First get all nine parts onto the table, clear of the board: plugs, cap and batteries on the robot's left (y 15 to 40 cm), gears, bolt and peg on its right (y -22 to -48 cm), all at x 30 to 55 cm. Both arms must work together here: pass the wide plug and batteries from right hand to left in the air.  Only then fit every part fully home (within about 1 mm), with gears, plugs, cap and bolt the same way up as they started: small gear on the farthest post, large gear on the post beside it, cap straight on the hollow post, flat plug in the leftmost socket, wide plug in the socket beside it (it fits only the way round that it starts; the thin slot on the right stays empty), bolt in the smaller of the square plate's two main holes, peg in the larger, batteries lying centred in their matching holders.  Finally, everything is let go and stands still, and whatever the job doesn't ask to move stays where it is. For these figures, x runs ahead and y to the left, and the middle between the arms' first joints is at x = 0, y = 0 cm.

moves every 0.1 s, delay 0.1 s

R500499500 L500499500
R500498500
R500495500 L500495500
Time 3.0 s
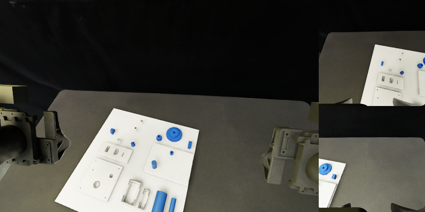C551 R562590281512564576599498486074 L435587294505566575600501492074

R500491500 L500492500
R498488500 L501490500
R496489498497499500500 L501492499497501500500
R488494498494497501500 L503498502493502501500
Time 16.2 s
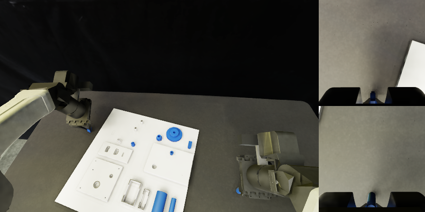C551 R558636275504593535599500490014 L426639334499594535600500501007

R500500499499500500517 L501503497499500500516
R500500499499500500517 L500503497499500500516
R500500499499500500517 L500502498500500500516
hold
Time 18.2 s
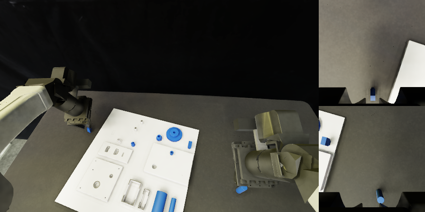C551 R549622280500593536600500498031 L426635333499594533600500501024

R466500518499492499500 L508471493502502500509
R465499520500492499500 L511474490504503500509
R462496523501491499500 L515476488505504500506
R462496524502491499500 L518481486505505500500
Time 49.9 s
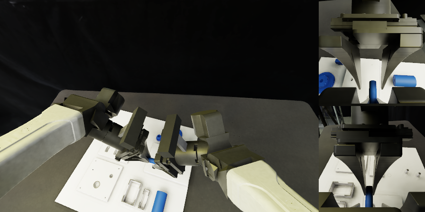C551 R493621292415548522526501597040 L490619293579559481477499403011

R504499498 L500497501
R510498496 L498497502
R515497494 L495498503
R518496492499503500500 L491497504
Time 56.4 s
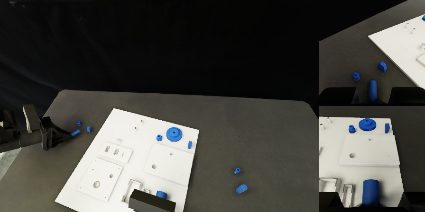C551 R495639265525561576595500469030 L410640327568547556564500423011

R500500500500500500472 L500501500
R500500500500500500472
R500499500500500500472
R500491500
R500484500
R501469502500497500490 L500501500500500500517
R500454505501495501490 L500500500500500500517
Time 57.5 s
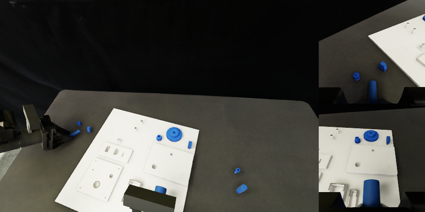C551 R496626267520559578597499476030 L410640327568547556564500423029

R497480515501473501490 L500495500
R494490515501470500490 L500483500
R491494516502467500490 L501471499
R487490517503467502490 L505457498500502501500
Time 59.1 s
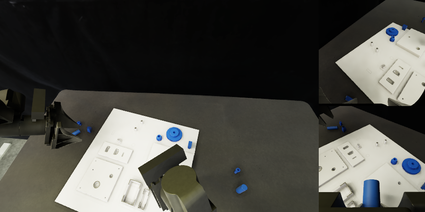C551 R496624282455558568583500556030 L434621316580552530537496407053

R487488512505474504490 L540481482504518503500
R487484513506475504490 L536482483504517503500
R488482513507475505490 L537482482505517503500
R489484511506475505490 L538482482505518503500
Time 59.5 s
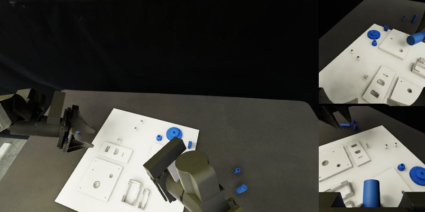C551 R495624285441556559571501570030 L446620311583554515521496402053

R490487509504476504490 L535482483505517503500
R491489508504475504490 L537483483505517503500
R492490507503474503490 L538484483505517503500
R493491505503476503490 L534485484505516503500
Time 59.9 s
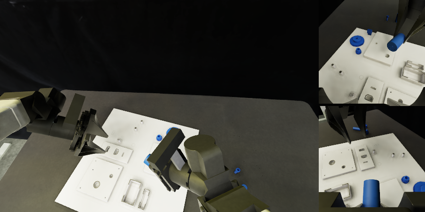C551 R494623289430553547556501583030 L458620305583555501503496400053

R494491504502478503490 L532484486505515503500
R494491501502480504490 L527485489505513502500
R495491500502481504490 L522487491504511502500
R496492500502484503490 L519489492503509501500
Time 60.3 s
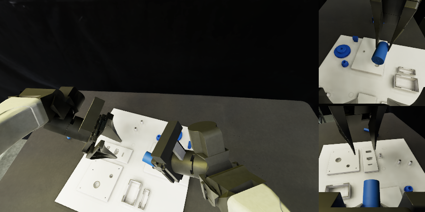C551 R494623291422552535542501591030 L468618300581557490489498401053

R496492499501488503490 L512490495503506501500
R496492499501490503490 L510492496502506501500
R497491499501491503490 L509493497502505501500
R498491501501492503490 L510493497502505500500
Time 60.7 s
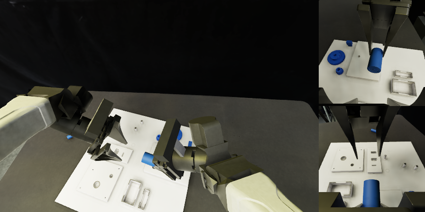C551 R493623291419551528534501594030 L472617298580558486484499401053

R498491502501493503490 L511495496502505500500
R498491502502493503490 L511495496501506500500
R498491501502494503490 L509495497501505500500
R499491501501494503490 L508495498501504500500
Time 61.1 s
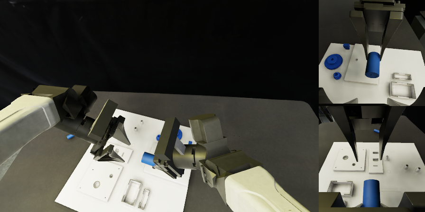C551 R493623292418551525530501595030 L474616297579559484480500402053

R499491502501495503490 L507498498501504500500
R498491502501496503490 L506498499501503500500
R498492501502497503490 L504498499
R498495499 L503498500
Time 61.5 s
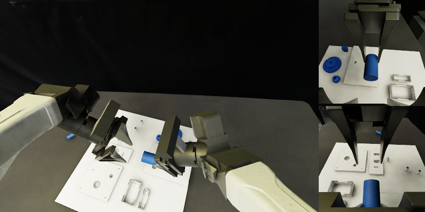C551 R493621292416549523527501596030 L475616296579559482478500402053

R499497500 L503498501
R500498500 L503498500
R501498501 L503498500
L502498501
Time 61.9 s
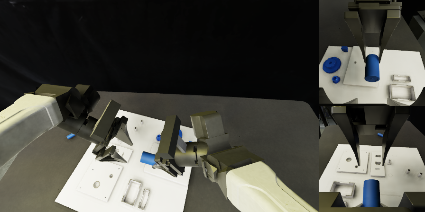C551 R492621292415548522525501597030 L476616296579559482478500402053

L502499501
hold
hold
hold
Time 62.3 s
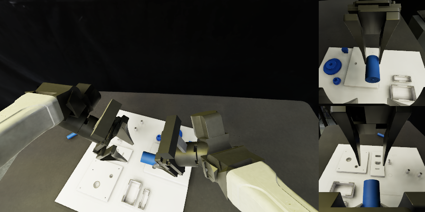C551 R492621292415548522525501597030 L476616297579559482477501403053

hold
L503500499
L507501498
L512502497
L516503497
L518505496
L518505495
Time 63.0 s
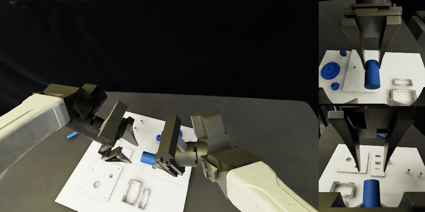C551 R492621292415548522525501597030 L481617295578559480475501403053

L512502497
L510498499
L508496500501497500500
L507496499501497500500
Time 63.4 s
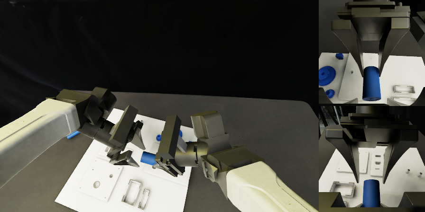C551 R492621292415548522525501597030 L485619294578559479475499403053

L508495498
L508496497
L506495498
L504494498
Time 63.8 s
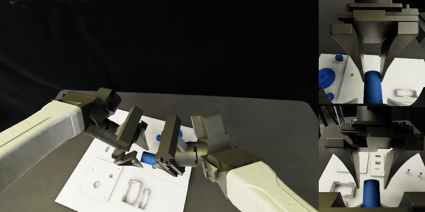C551 R492621292415548522525501597030 L488620294578559479475498403053

L504493498502498499500
L503493498502498499500
L503492498502499499500
L502491499503499499500
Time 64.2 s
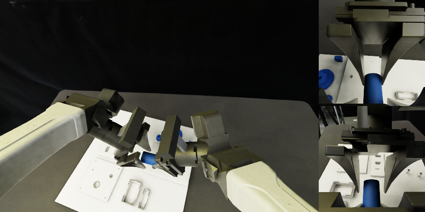C551 R492621292415548522525501597030 L489621293578559479476497403053

L500491499503499499500
L500491500503499499500
L499491499503499499500
L499491499502499499500
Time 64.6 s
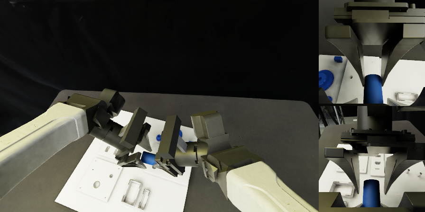C551 R493621292415548522526501597030 L490621293578559479476498403053

L499491499
L500493500
L500497500
hold
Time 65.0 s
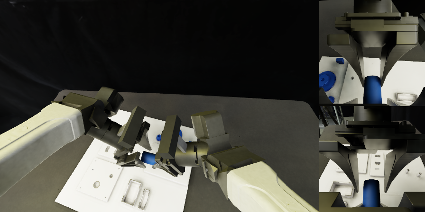C551 R493621292415548522526501597030 L490618293578559481476500403053

hold
hold
hold
hold
L500501500500500500460
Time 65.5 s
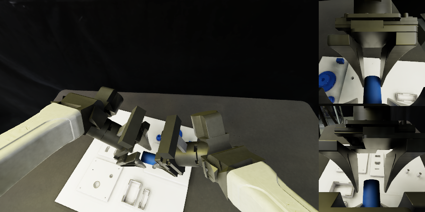C551 R493621292415548522526501597030 L490618293578559481476500403053

L500501500500500500460
L500501500500500500461
L499501499500500500471
L499501499500500500471
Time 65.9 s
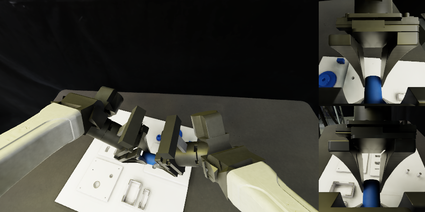C551 R493621292415548522525501597030 L490618294578559481477500403029

L499500498500500500472
L499500498
hold
hold
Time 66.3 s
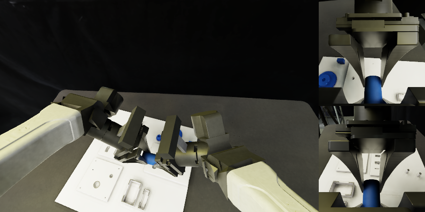C551 R493621292415549522525501597030 L490619294579559482477501403029

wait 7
R500500500499500500529
R500500500499500500529
R500500500500500500527
R500502499500500499507 L501499503
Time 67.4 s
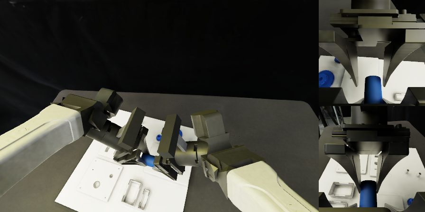C551 R492620293415548523526501597060 L489619292578560480477497403029

R500504498 L503497506
R501504497 L503498506
R501504497 L503498506
R501504497 L503498506
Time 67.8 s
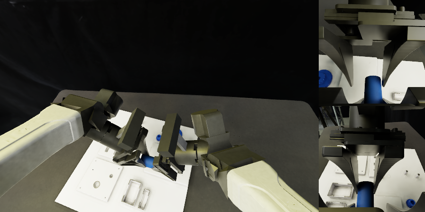C551 R492620293415548523526501597057 L489619292578560480477498403029

R501504497 L502498505
R501504497 L502498504
R502503497 L501498503
R503503496 L501498502
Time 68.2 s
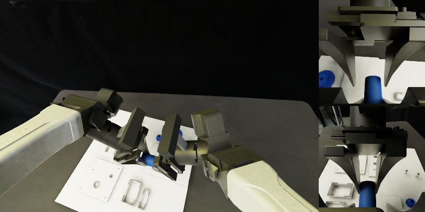C551 R493620293416548523526501596057 L489619293578560481477500403029

R509501495 L499498502
R515499495 L497497503
R519498495500503500500 L494497503
R520498495499505501500 L491497503499499499490
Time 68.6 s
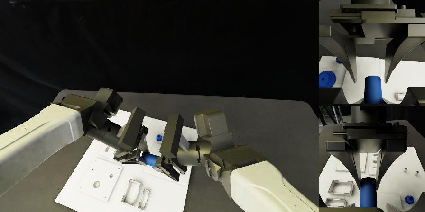C551 R496619293416549525528500596057 L490618294578559482476502403029

R516500497498510501500 L485498502
R513501503499515501500 L482498502498498500490
R511501509499521501500 L477497502498496499490
R510500514500525501500 L474497501498494498490
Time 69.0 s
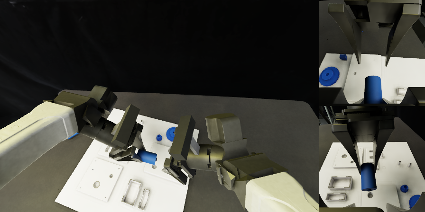C551 R501620291420550533539501592057 L485618296579560484479502402029

R511498519501528502475 L468497501497490498490
R512496520502529502475 L464498499497488497490
R511496520502529502488 L461500500497486496490
R511496519502529502509 L459501502497485495490
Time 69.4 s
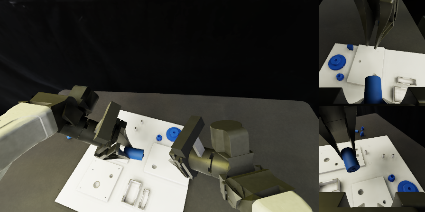C551 R505620296432551553562501579034 L473617298580559494491503400029

R508497515502522502500 L472502501497489496490
R510498514501522502500 L472501502498489495490
R511499514501523502500 L470501502498488495490
R508499511501520502500 L476501499497490495490
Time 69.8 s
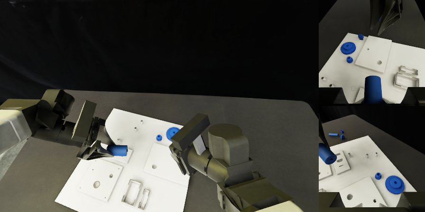C551 R509619300446550567578499563031 L462617300582557505504503400029

R508500510501521502500 L470500502497487495490
R510500511501522503500 L468501502498486494490
R509500509501519503500 L475501499498489495490
R510500510501521503500 L470501501498488495490
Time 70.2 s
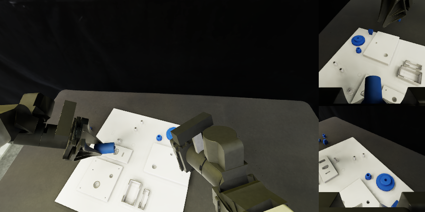C551 R511619303459550576588499547031 L450617301581556517518503402029

R511500510501523502500 L469500503498487494490
R508501508501519502500 L476501500498490494490
R509501510500520502500 L471502500498488494490
R511501512501522502500 L469501501498487494490
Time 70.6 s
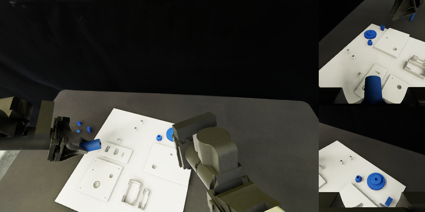C551 R514619305474550583595499530031 L440617304580554527530503405029

R509501511501519502500 L476501499498489494490
R509502513500520502500 L471502501499488495490
R510504514500523502500 L469504501499487494490
R508506512499519502500 L476504500499490494490
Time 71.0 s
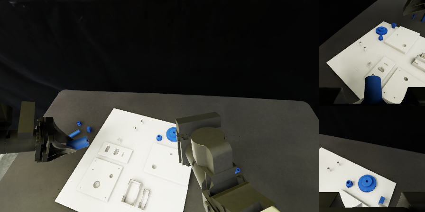C551 R518617308490548587599499511031 L429617305576552538543503410029

R509509510498521502500 L473509501499488494490
R511511510497523501500 L472515502499488494490
R509511508497519501500 L481515501499491494490
R508515507498518501500 L478521502499491495490
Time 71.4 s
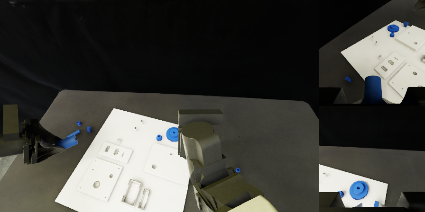C551 R520616311507547588600500492031 L419619306572550548554504416029

R509519505497519501500 L478529503499491494490
R507519505497515500500 L485528501498493494490
R504530504497511500500 L487536500496494494490
R503537503498509501500 L492537500497495494490
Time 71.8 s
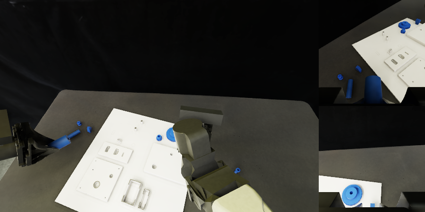C551 R523619312520548586597500478031 L412623308568549555561505421029

R501538503499507501500 L495534499497496494490
R500540502499505501500 L497532497497497494490
R499536500 L498526498497498495490
R497531502 L500523498497499495490
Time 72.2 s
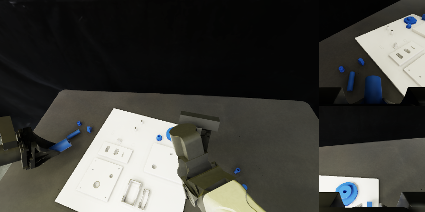C551 R525628313525549584596499472031 L410630309566548557563505422029

R496528502 L502523496497499495490
R496525502 L503523494496499494490
R496524501 L504523493496499494490
R497523500 L503523494496499494490
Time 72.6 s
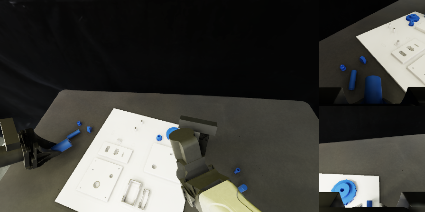C551 R525632313525548584596500472031 L409632309566548558563506423029

R497523499 L503523494496499494490
R497523499 L504522493495499494490
R497521498 L504521493495499494490
R497519498 L504520492495499494490
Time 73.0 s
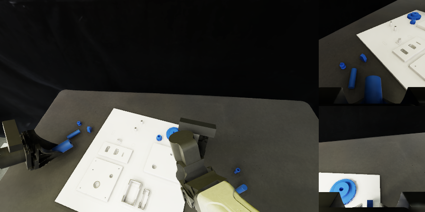C551 R525635314525548584596500472031 L409634310566548558563506423029

R498517498 L504518492495500494490
R498516498 L505517492495500494490
R498517497 L505516492495500494490
R498517497 L505515492495500494490
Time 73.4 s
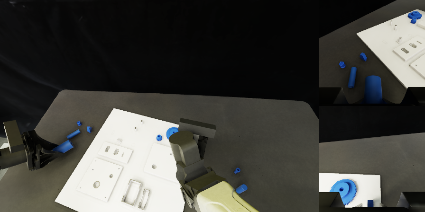C551 R524635314525547585596501472031 L409635310566548558564506423029

R498515497 L505515492496500495490
R498509498 L504513492496500495490
L503508494497500497490
R499498501 L502503498
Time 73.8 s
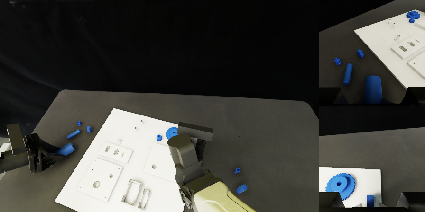C551 R524639313525549583596500471031 L410639308568547556564500423029

R500498501
hold
hold
hold
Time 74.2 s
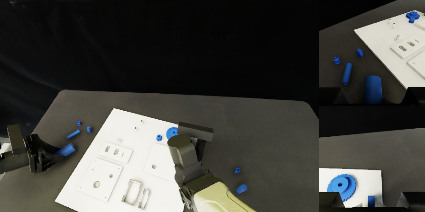C551 R524639313525549584596501471031 L410639308568547556564500423029

R501499500500500500470
R501499500500500500470 L501502499
R501499500500500500483 L501503499
R501500500500500500491 L501503499
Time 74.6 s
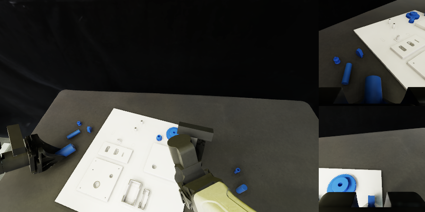C551 R524639313525549584596501471010 L410639308568547556564500423029

R501499500500500500491 L500502500
R500499500500500500491
R500491500
R499483500500499499491
R499468499500497499491 L500502500500500500518
R499454499500495500491 L500502500500500500518
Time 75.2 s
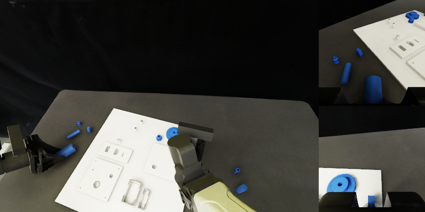C551 R524639312525550583596499471010 L410639308568547556564500423029

R497451502501495500491 L500502500500500500518
R490450502502488501491
R487457498501483500491
R484472492499476499491 L499496501
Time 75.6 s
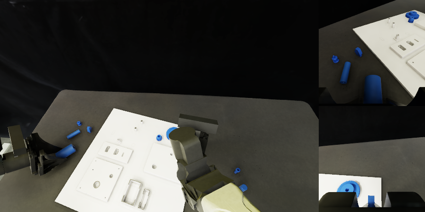C551 R522625312518548586598501478010 L410640307568547556564499423047

R483482490498473499491 L499493501
R482492488498470499491 L499479501
R480498487498469499491 L500465501
R479496489500470499491 L502451502
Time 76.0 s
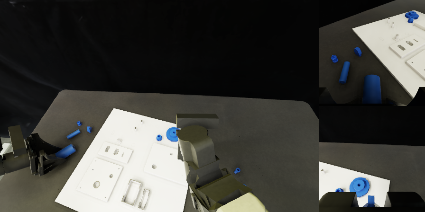C551 R518623309498551586600500502010 L411640306569547555564496423047

R478490492502471500491 L503438504504502502500
R480486495504475501491 L504441504504502503500
R480485494504474501491 L517451500502506503500
R480486492504472501491 L532463494500511502500
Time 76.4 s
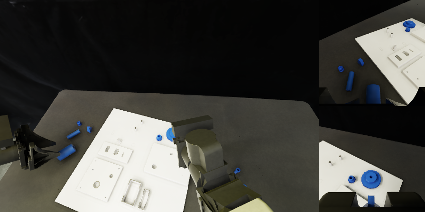C551 R513624306478552583597500525010 L411625308569547556563500422047

R484488493504478501491 L529475493499510502500
R485488493504479501491 L532481492500511503500
R485488493503480501491 L533483492501512504500
R485488493503479501491 L537483493502514505500
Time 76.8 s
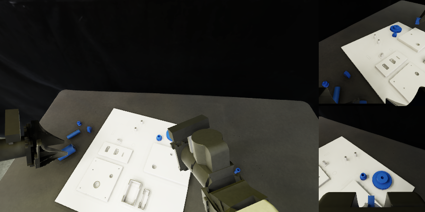C551 R509624304462551577590501543010 L422623306576548545553496415047

R485488492503478501491 L542484493502516505484
R485489492503478501491 L542484493503517506484
R485489491502477501491 L539485494504516507495
R488489494502483501491 L524485497504511506506
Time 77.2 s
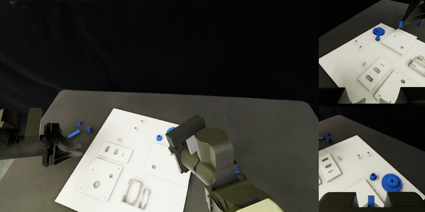C551 R506623301449550570581501559010 L438622303582549529536495407033

R488489494502483500491 L524486497504511506500
R487489495502482500491 L527486497504512506500
R486489494502480500491 L535487497504514506500
R489491497502484501491 L527489497504511505500
